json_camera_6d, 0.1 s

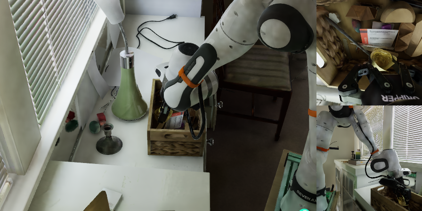R 15 34 1454, -23 60 76, -21 74 -64, 56. Camera 1004, 0 -77 -63
{"arm": {"position": [0.015, 0.034, 1.454], "rotation": [0.951, 0.305, 0.045, -0.206, 0.737, -0.644], "gripper": 0.056}}

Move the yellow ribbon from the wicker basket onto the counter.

{"arm": {"position": [0.034, -0.008, 1.418], "rotation": [0.941, 0.338, 0.028, -0.232, 0.703, -0.672], "gripper": 0.046}}
